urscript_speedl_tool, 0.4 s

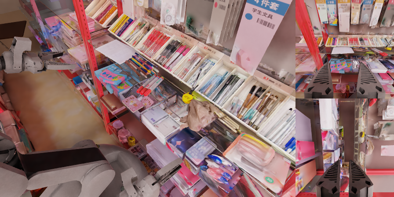R 108 716 369, 80 0 60, 0 -100 0, 36. L -370 514 772, 72 36 60, 64 0 -77, 119. Camera 840, -1 70 71, 100 1 0

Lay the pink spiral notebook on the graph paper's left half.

speedl(in_tool([0.000, 0.000, 0.000, 0.00, 0.00, 0.00]), a=5) # right
rq_move(175) # right
speedl(in_tool([-0.026, 0.003, 0.012, -0.07, -0.07, 0.00]), a=5) # left
rq_move(2) # left
